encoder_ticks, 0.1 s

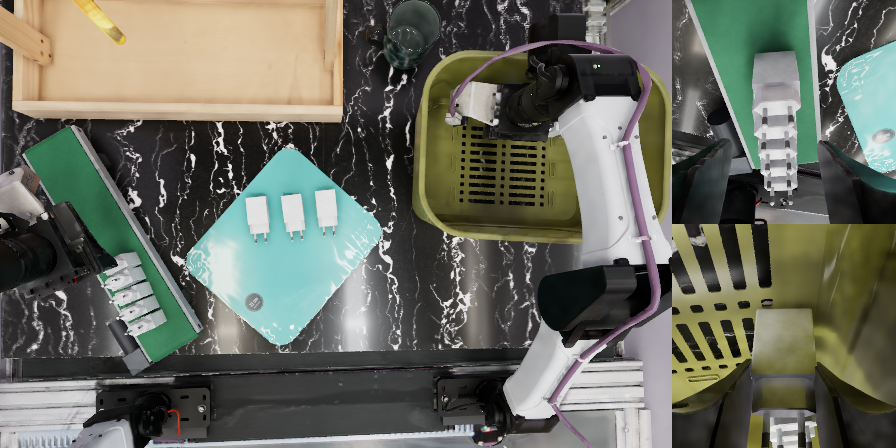R joints 0 141 128 -72 6 -86, 498 -359 68, 10 -9 -99, 99 -7 11, 36. L joints 9 91 78 -71 1 -13, 267 341 156, 12 1 -99, 38 -93 4, 56. Camera 313 0 741, 1 -4 -100, -2 -100 4
2048,3654,3508,1229,2113,1066,36,2155,3078,2933,1244,2057,1897,56

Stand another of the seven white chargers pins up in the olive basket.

2048,3654,3513,1221,2112,1065,25,2155,3078,2933,1244,2057,1897,56
